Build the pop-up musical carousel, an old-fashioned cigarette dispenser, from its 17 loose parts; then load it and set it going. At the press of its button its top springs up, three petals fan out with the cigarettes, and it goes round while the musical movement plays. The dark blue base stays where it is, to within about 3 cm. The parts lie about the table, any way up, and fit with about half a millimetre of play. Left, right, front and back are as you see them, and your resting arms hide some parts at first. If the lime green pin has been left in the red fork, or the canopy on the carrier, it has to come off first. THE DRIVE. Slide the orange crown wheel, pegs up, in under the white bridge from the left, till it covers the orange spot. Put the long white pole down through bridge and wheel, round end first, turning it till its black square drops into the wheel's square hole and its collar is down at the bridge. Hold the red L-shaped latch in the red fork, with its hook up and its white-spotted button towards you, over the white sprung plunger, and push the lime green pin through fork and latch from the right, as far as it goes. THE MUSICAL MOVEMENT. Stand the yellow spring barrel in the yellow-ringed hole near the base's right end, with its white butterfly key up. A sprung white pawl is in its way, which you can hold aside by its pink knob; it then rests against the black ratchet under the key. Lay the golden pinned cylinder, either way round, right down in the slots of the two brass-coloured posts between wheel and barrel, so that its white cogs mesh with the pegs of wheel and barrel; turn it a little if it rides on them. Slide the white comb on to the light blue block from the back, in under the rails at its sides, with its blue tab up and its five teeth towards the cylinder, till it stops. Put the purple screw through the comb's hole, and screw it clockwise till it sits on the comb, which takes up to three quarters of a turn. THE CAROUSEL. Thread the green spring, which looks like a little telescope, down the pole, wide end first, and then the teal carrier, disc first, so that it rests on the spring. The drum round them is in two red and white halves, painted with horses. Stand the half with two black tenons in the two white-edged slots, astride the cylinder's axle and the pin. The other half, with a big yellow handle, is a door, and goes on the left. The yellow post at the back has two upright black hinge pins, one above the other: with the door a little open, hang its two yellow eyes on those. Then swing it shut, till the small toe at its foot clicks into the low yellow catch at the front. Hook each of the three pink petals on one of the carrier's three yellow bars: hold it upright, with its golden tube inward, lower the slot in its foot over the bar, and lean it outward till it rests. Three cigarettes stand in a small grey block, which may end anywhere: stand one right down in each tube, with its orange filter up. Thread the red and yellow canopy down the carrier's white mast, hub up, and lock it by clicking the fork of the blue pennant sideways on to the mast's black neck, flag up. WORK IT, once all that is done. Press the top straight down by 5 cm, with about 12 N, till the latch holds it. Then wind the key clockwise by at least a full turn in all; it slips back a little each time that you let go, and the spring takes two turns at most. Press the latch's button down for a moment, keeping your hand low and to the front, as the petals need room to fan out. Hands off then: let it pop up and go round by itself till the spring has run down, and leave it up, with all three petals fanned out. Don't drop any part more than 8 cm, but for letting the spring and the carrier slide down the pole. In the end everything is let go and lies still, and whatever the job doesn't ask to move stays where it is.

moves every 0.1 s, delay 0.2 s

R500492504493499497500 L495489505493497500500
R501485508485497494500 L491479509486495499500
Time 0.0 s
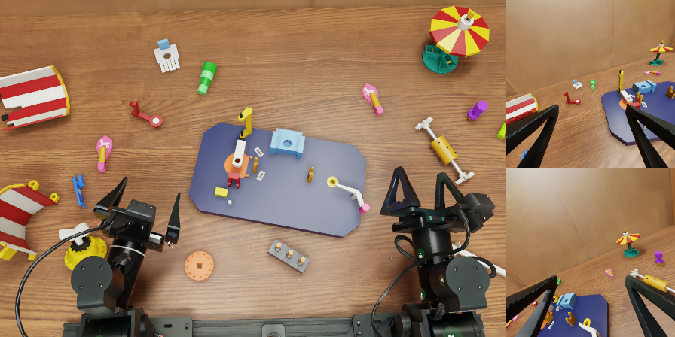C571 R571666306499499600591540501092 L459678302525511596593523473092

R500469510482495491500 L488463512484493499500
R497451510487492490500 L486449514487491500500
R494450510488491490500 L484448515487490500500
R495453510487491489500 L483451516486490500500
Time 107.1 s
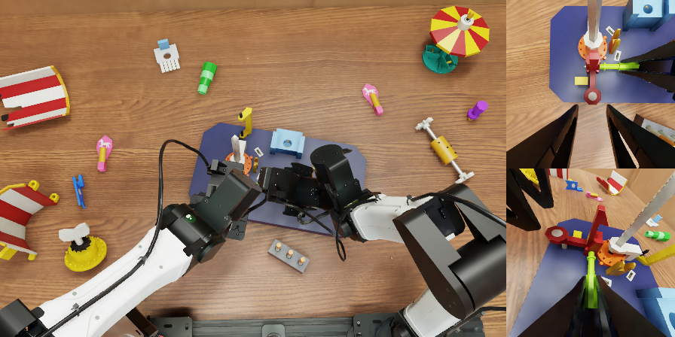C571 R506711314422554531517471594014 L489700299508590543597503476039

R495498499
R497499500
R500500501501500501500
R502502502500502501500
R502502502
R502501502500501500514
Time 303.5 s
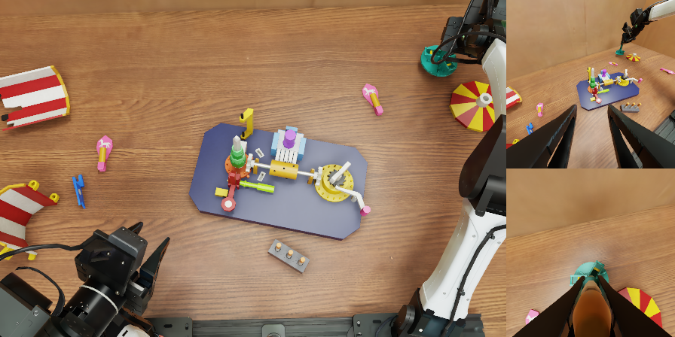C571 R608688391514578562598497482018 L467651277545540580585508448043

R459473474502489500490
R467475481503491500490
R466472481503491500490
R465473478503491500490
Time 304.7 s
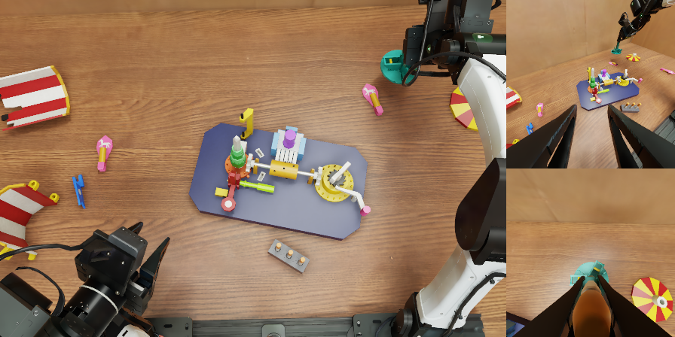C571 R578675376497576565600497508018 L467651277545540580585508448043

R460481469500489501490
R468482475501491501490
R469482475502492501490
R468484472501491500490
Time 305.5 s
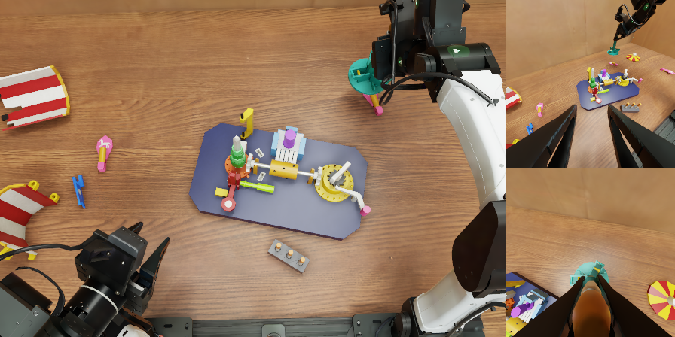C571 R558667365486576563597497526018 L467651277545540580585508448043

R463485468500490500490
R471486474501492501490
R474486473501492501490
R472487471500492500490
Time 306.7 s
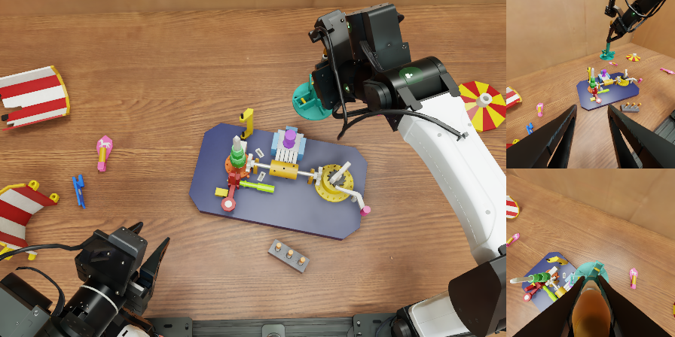C571 R528661347470578554586498552018 L467651277545540580585508448043

R467469474504492502490
R476471480505495502490
R477471481505496503490
R475473478504495502490
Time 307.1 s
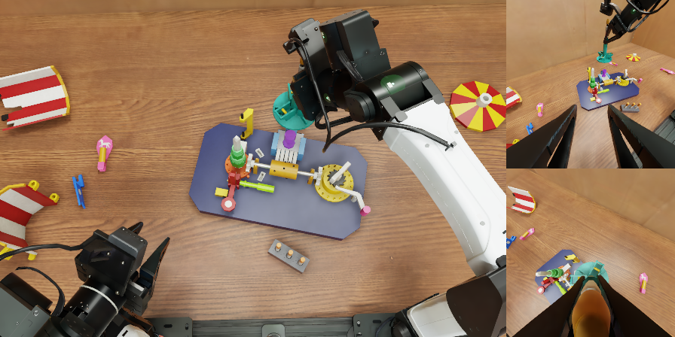C571 R519657342464578551580498560018 L467651277545540580585508448043

R468470474504493502490
R478474482504496503490
R479477483503496502490
R477480481502496501490
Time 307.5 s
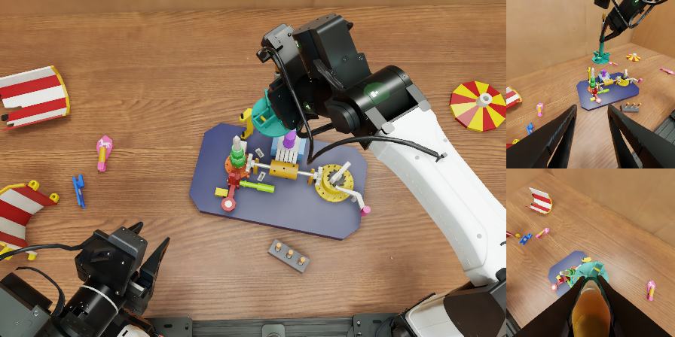C571 R509652336459577549574497567018 L467651277545540580585508448043

R470479479502494502490
R476487484501496501490
R482494488500498500490
R485496489499498500490
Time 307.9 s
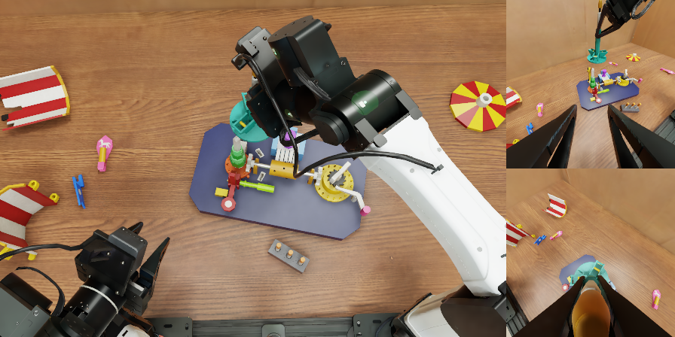C571 R500646330454575547569497573018 L467651277545540580585508448043

R485494489
R490494492500499501490
R494499495
R498504497
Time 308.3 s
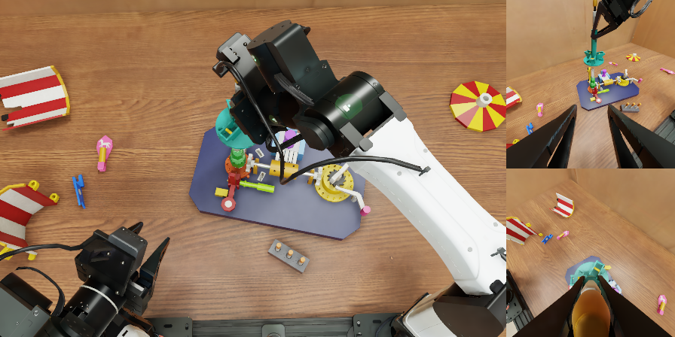C571 R495646327452575545566497575018 L467651277545540580585508448043

R498507497
R499512495
R500516494
R501517493
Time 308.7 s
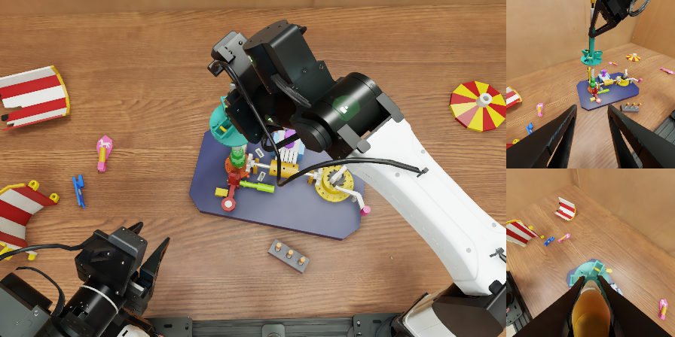C571 R494645328451574546566497575018 L467651277545540580585508448043

R502512494
R503509493
R503505494
R503505494
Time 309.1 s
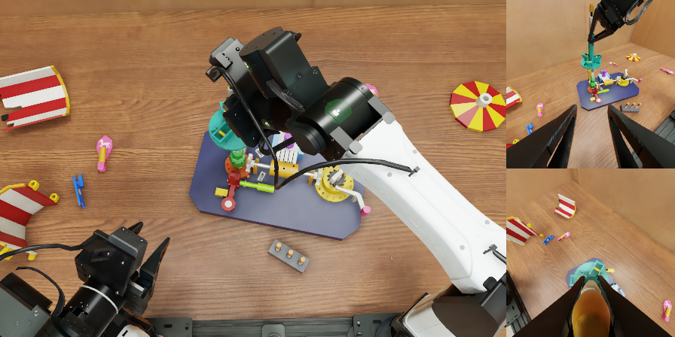C571 R493648328451575545565497576018 L467651277545540580585508448043

R503505494
R503505494
R503502494
R503496496
R503494497
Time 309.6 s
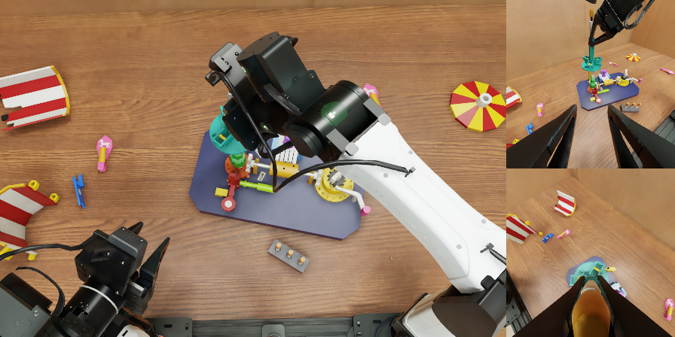C571 R493651327453576544566498575018 L467651277545540580585508448043

R502493498
R501496499
hold
R500502500
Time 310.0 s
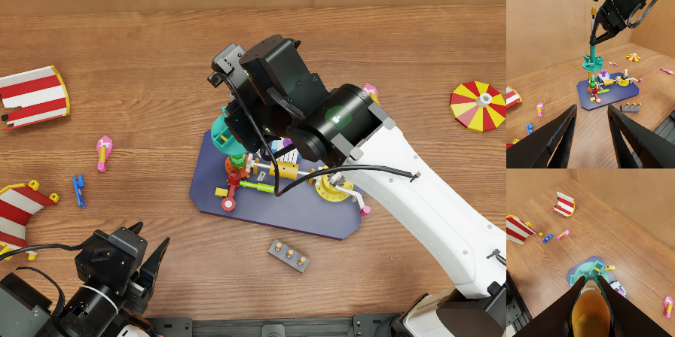C571 R494649326452575546567497574018 L467651277545540580585508448043

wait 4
R499504500501499499490
R499507500
R500507500501498498490
R501507500
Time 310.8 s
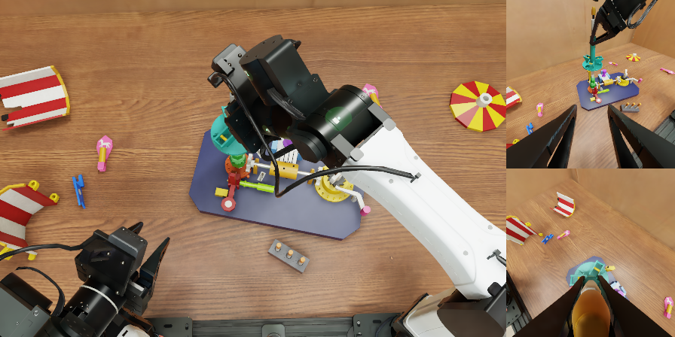C571 R494651326452575546567497574018 L467651277545540580585508448043

R500506500
R501506500
R501502499
R501498500
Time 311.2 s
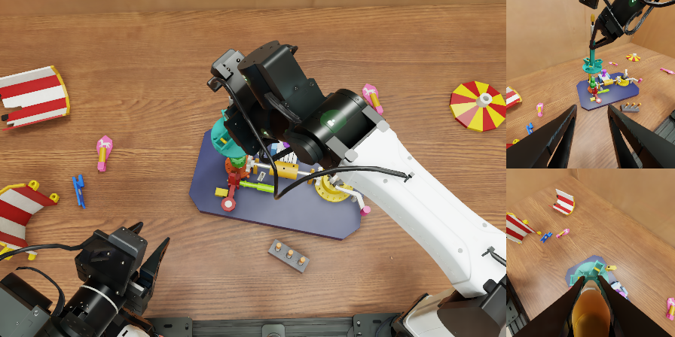C571 R494654326453576545566497575018 L467651277545540580585508448043

R501497500
R501497500
R501497499
R501497500
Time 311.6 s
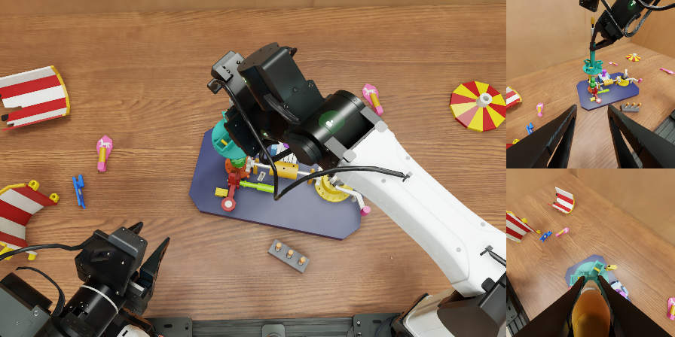C571 R494654326453576545566497575018 L467651277545540580585508448043

R501498500
hold
hold
hold
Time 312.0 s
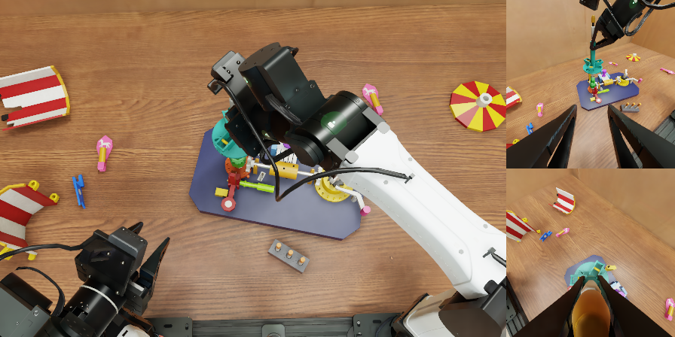C571 R494653326452575545565496576018 L467651277545540580585508448043

R501498500
R502497501
R502498501
R502498501
R502499501
R501500501
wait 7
R501501500
R502502500
R502503500
R501503501
R502504501
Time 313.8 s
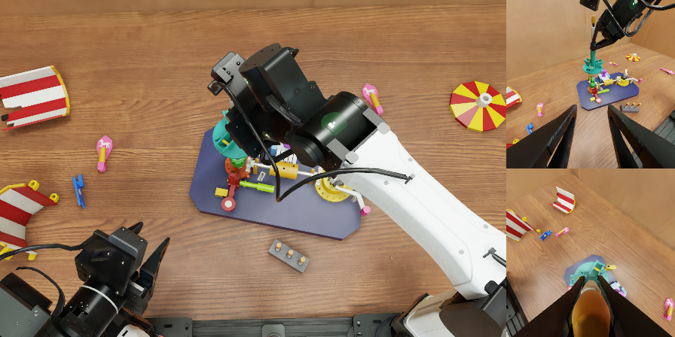C571 R494654326453576545565495576018 L467651277545540580585508448043

R502505501
R502507500
R501507500
R501507500
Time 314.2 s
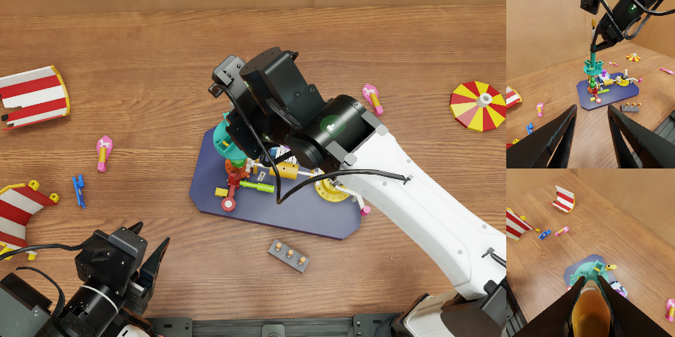C571 R494656326452575545565495576018 L467651277545540580585508448043

R501508500
R501509499501500500490
R500509499
R501505499
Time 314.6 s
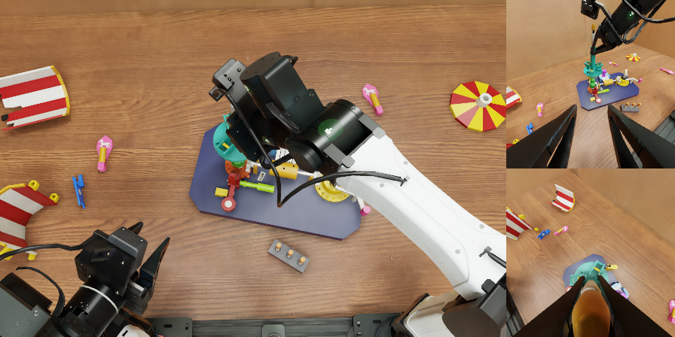C571 R494659326452575546565495576018 L467651277545540580585508448043

R501502499
hold
hold
R500501500499500499490
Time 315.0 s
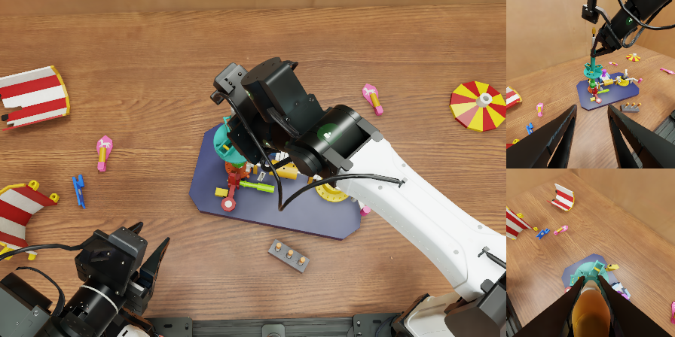C571 R494660326452575546565495576018 L467651277545540580585508448043

R499502501498500498490
R499502501
R499503501
R499505501
R499508500
R499512500
R499516501
R499518501
R500515500
R499514500
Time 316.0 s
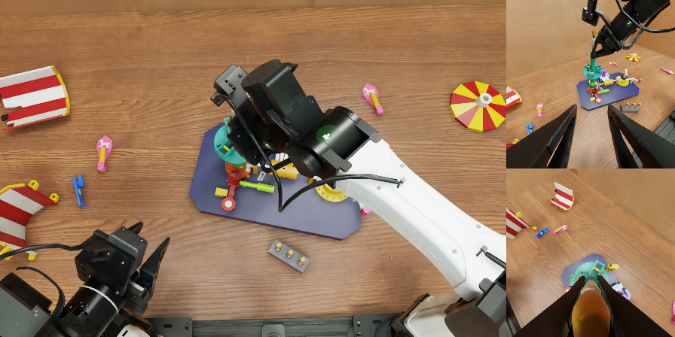C571 R494662326452575546565495576018 L467651277545540580585508448043

R499515501
R499516501
R499517501
R499514501
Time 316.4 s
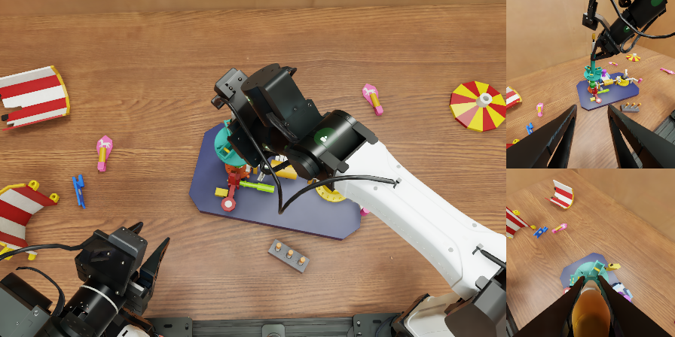C571 R494664326452575546565495576018 L467651277545540580585508448043

R499513500
R500513500
R500513500
R500513500
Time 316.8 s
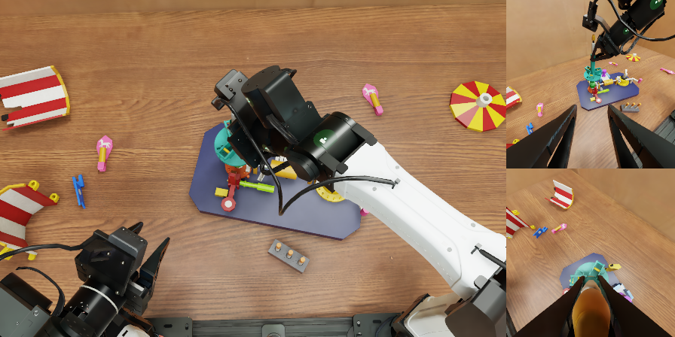C571 R494664326452574547565495576018 L467651277545540580585508448043

R500513500
R500513500
R500513500
R500513499
R500513499
R500513499
R500513499
R500513499
R500513499
R500513499
R500513499
R500513499
R500513499
R500513499498500498516
R500513499498500498516
R500512499498500498513
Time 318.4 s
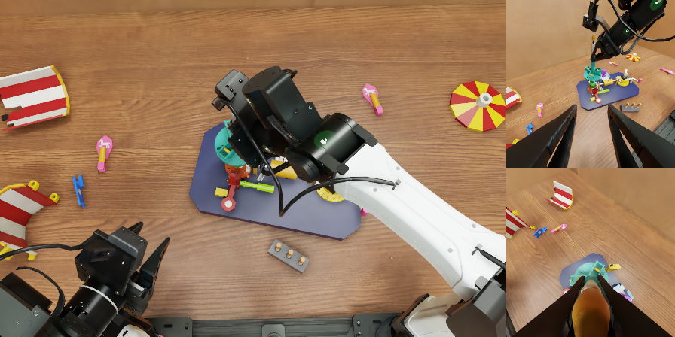C571 R494665326452574547565495576020 L467651277545540580585508448043

R498505501
R498503501
R498502501
R503493498 L488501508497500505500
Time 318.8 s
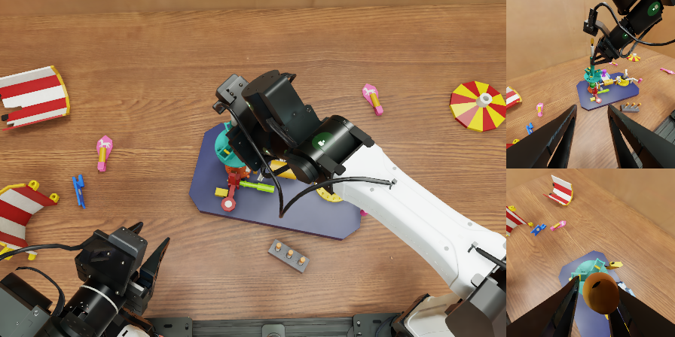C571 R495668326453576545565495576032 L467651277545540580585508448043

R508486495 L476503516495499510500
R512480492 L461504527495497517500
R513470491 L450504535495494521500
R512463491503500503500 L450502535497494521500
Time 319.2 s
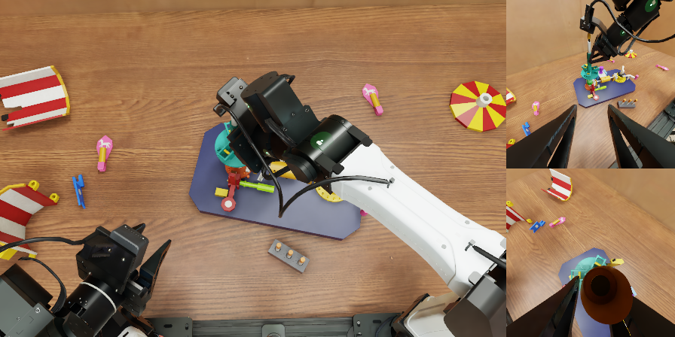C571 R496669324455579543565496576032 L465653277546547575583506445043

R517459491504500506500 L449500538500495525500
R521457492505500508500 L449497540502498528500
R524457493506500509500 L451496541503499527500
R529464487505499511500 L450497543504499527500
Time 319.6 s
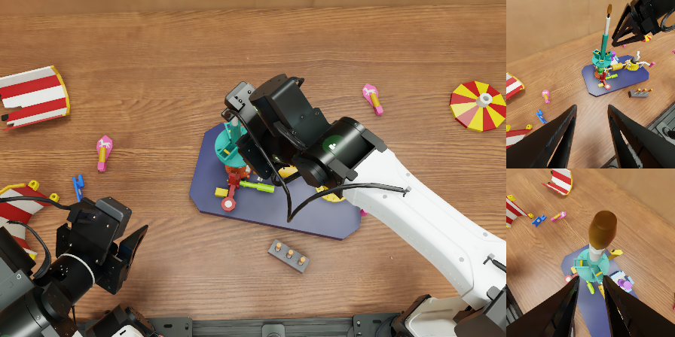C571 R501664321456578543566496575032 L455658284539563568583508445043

R534475482503498511500 L450496545505500529500
R535479481502498511500 L451495545506501529500
R533478478504497512500 L451495547506501529500
R532479474506496513500 L451495548506502529500
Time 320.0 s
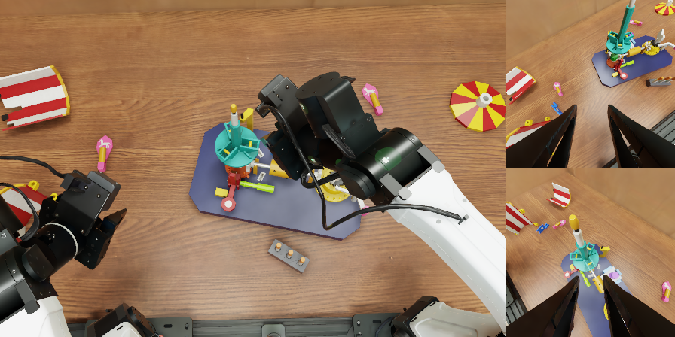C571 R513656318451573548569499573032 L445662292529574560581515443043

R531481473506496513500 L452494549507502529500
R529485470507495513500 L453495551507502529500
R527489468508495513500 L454495552507503529500
R525492466508494513500 L455494553507503529500
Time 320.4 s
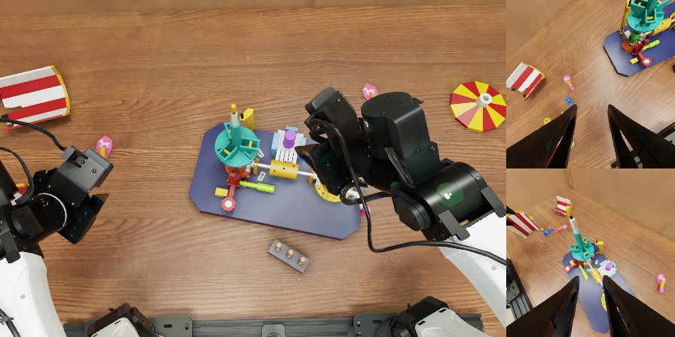C571 R525652312444563553570502572032 L435668300518583552575522438043

R522495464511494513500 L455496554507503529500
R519499462513493513500 L455496556508503529500
R515502462512493511500 L457495554508503527500
R511506464513493510500 L459497555507503527500
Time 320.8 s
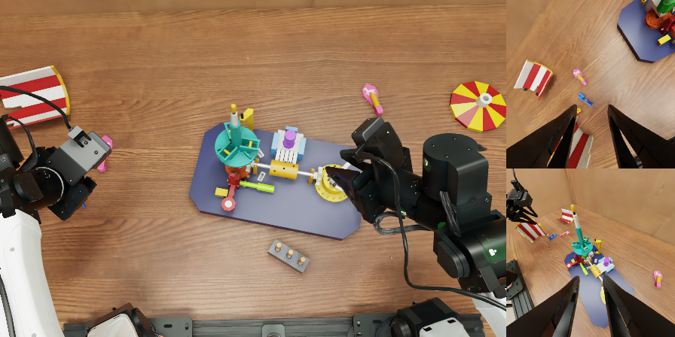C571 R535653302437550559570503571032 L427674309505589545567530432043

R508511466515493509500 L459497558507503528500
R506513469514493508500 L462496557508503527500
R500504478510493505500 L463498557507503527495
R495498487505493503500 L464499559507503528495
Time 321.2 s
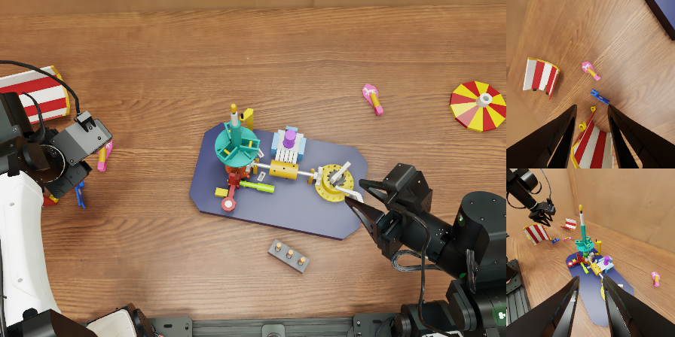C571 R541658292433535566570498572032 L420680318492592538557535426043

R494495492503494502500 L466497557508503526500
R496496494502496502500 L468499555508503526500
R497497495502497501500 L468500558508503527500
R498497496502497501500 L472498556508503525500
